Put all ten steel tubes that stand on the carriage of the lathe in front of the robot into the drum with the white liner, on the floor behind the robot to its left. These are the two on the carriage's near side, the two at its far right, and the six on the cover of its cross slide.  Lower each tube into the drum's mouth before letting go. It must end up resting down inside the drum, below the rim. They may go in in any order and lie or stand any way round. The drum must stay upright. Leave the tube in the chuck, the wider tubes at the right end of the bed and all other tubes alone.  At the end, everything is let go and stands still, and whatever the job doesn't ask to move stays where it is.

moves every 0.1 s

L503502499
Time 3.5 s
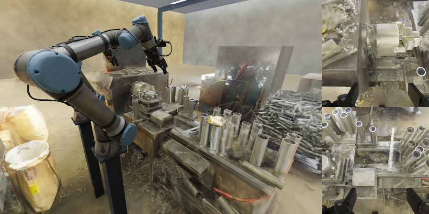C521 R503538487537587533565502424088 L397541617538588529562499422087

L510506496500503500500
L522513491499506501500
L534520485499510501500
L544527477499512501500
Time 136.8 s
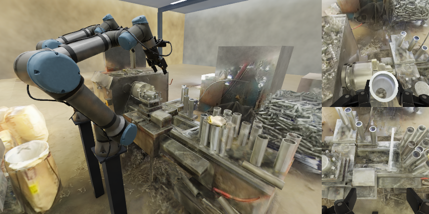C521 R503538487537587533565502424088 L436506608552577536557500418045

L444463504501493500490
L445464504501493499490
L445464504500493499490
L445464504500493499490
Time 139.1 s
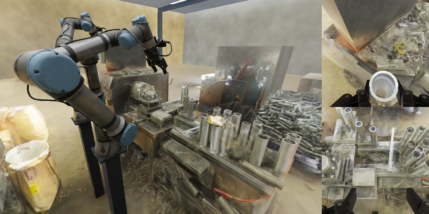C521 R503538487537587533565502424088 L350505655516584551597496476045

L357559543491466500490
L405539522494477500490
L400542509494476499490
L384551498494473498490
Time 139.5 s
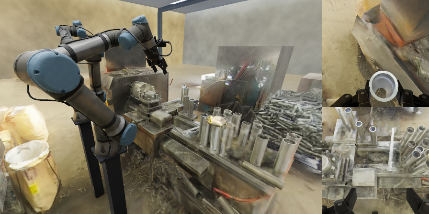C521 R503538487537587533565502424088 L309522663500588547599495510045

L395545496494476499490
L398545482494477498490
L387552465493473498490
L399547467494476498490
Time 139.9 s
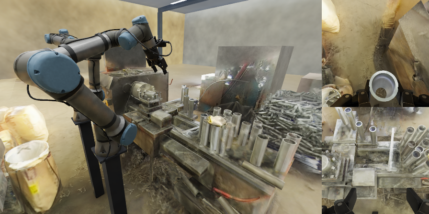C521 R503538487537587533565502424088 L267541656488592537590495543045

L409547455495476498490
L405553439495473497490
L415547443495476497490
L428544438495478496490
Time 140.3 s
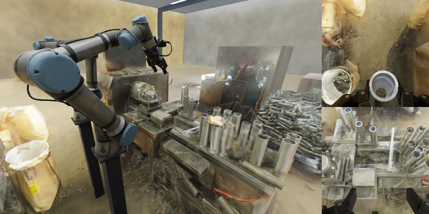C521 R503538487537587533565502424088 L236557637481595527573495568045

L429549424495476496490
L438543431495479497490
L452540431496481497490
L455542423497480496490
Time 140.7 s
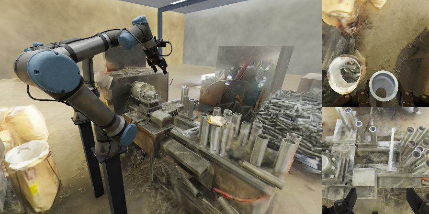C521 R503538487537587533565502424088 L215573612479597516553497585045

L447555395495473495490
L463549406496476495490
L475541418496480496490
L484533433498484497490
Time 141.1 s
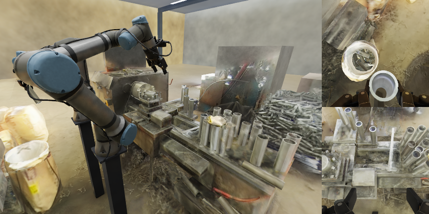C521 R503538487537587533565502424088 L201590578482598506526499597045

L490524450498488498490
L495515470499493498490
L498507487499497499490
L500503497
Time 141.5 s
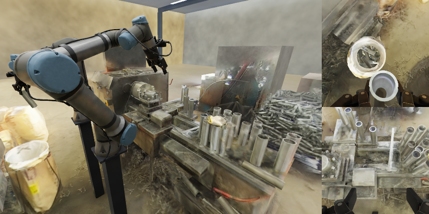C521 R503538487537587533565502424088 L199595568483598503517500598045

hold
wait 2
L497504499
L489513496
L476528492500499500490
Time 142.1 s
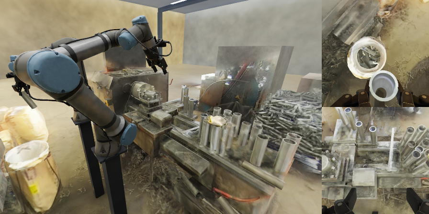C521 R503538487537587533565502424088 L197598567483599503517500598045

L464544487500498500490
L455559484500497500490
L452574480500496500490
L451588478500496500490
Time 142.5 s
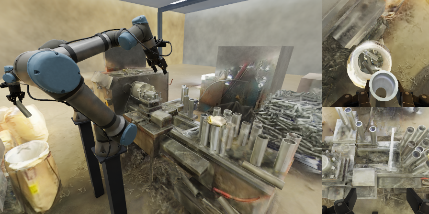C521 R503538487537587533565502424088 L181621561483599502514500599045

L455602475500496500490
L462611475500496500490
L472619474500495500490
L482622476500495500490
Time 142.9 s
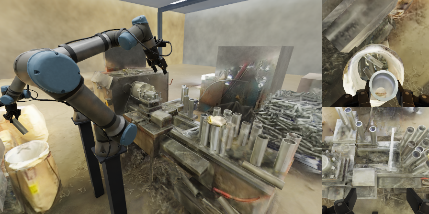C521 R503538487537587533565502424088 L168662553483599501508500600045

L493623478500495500490
L504619481500496500490
L514612483500496500490
L520602487500496500490
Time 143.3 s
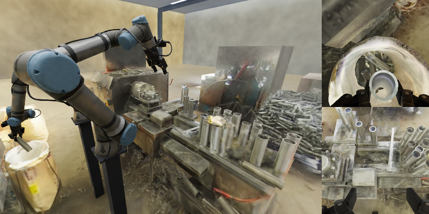C521 R503538487537587533565502424088 L170704546483598500503500600045

L523588490500497500490
L523572493500497500490
L520552495
L513532497
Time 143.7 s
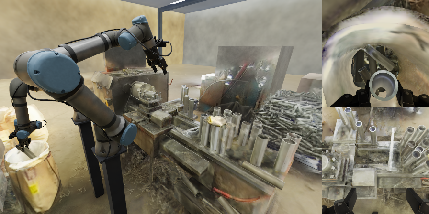C521 R503538487537587533565502424088 L178729544483599500500500600045

L506513498
L501503499
hold
hold
hold
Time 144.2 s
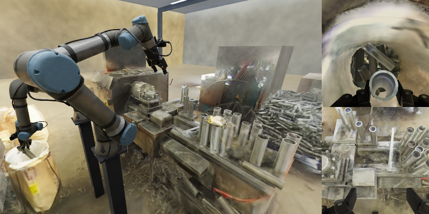C521 R503538487537587533565502424088 L179731544483598500500500600045

L500499500500500500519
L500497500500500500519
L500485500500500500519
L499473500500500500512
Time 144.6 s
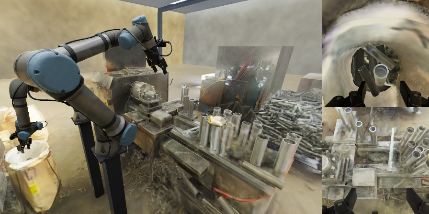C521 R503538487537587533565502424088 L179728544483598500500500600064

L500454502500503500500
L502444505500506500500
L506437513500510500500
L509438519501511500500
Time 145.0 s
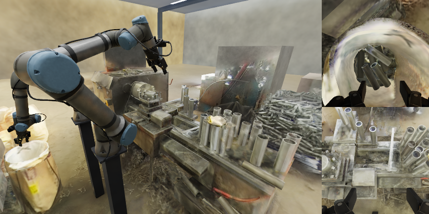C521 R503538487537587533565502424088 L180709546483599501508500600064

L512439527501512500500
L514441530500512500500
L518445535500513500500
L521447537500513500500
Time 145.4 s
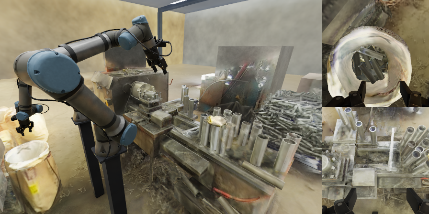C521 R503538487537587533565502424088 L186688557483599504523500597064

L523450539500513500500
L525451541500512500500
L527454541500513500500
L529455542500513500500
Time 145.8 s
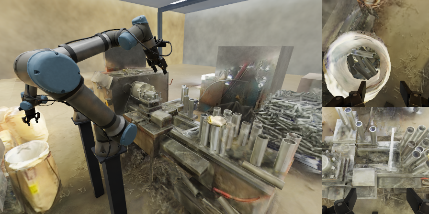C521 R503538487537587533565502424088 L195670572484599507539500592064

L531457542500514500500
L533457542500513500500
L535459541500514500500
L536460541500514500500
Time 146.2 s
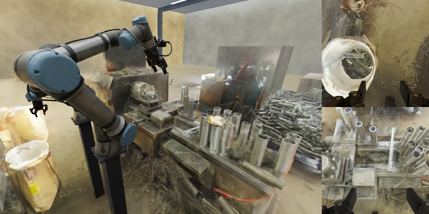C521 R503538487537587533565502424088 L207655587485599509554500584064

L538461540500514500500
L540461540500514500500
L542462538500515500500
L543463537500515500500
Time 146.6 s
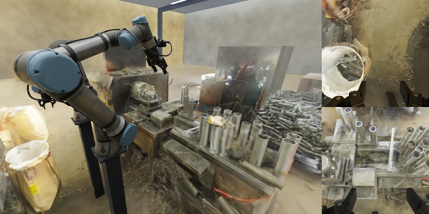C521 R503538487537587533565502424088 L222640601487599512569500573064

L544463536500515500500
L545463535500515500500
L547464533500515500500
L548464531500515500500
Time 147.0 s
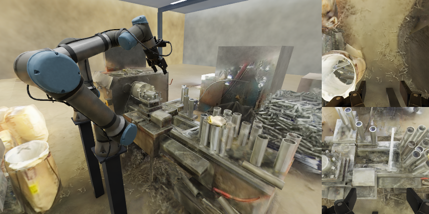C521 R503538487537587533565502424088 L238627613490598514581500558064

L550464530501515500500
L550464528501516500500
L551464526502516500500
L552465525502517501500
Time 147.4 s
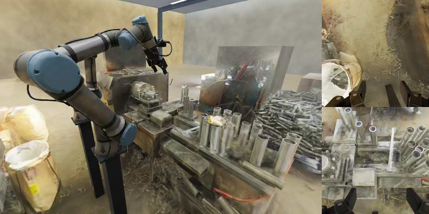C521 R503538487537587533565502424088 L257614623493598517591500541064

L552464523504516502500
L553464522505517502500
L554464519506516501500
L556465518506517501500
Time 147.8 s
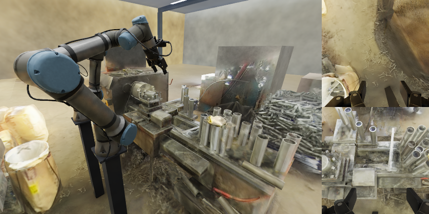C521 R503538487537587533565502424088 L276601631495597525598500521064

L555464516508517501500
L556464514508518501500
L556464511509517501500
L558464510509517500500
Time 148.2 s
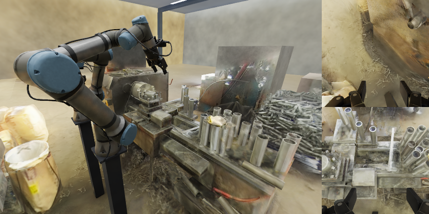C521 R503538487537587533565502424088 L297588636500594535600500499064

L558464508510517500500
L558464506510518499500
L558464503510518499500
L558464502509519498500
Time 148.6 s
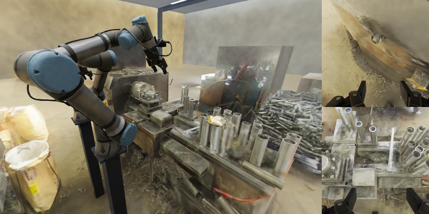C521 R503538487537587533565502424088 L318575638511588545597500477064

L558464500509519497500
L558464499509519497500
L558464497509519496500
L559464496508519496500
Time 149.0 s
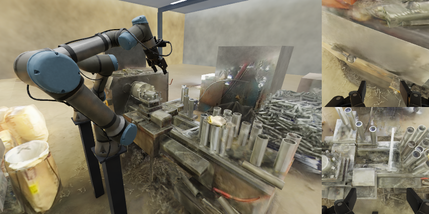C521 R503538487537587533565502424088 L339562637526582550589500454064

L558464494507519495500
L559464493507519496500
L558464493506520496500
L559464493506520496500
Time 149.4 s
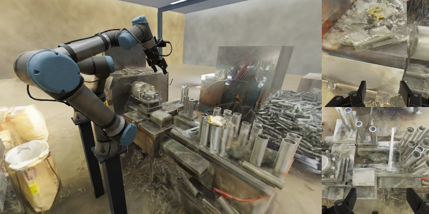C521 R503538487537587533565502424088 L360549635543576549575500434064

L558464493504520495500
L558465493503520496500
L558465493502520497500
L558465494502520497500
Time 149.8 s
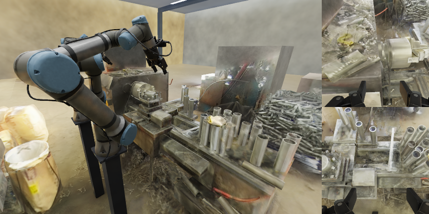C521 R503538487537587533565502424088 L382536632558572539555500417064

L549470495501517498500
L539476497500514499500
L521488498500508500500
L508495499500503500500
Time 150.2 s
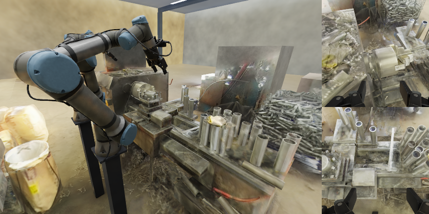C521 R503538487537587533565502424088 L394528631564571530542500409064

L500500500
hold
hold
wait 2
L502500501
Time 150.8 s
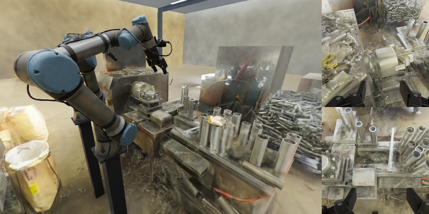C521 R503538487537587533565502424088 L394528631564571530542500409064

L506499506498501501500
L512497515497503502500
L521496524497504503500
L533497532497505504500
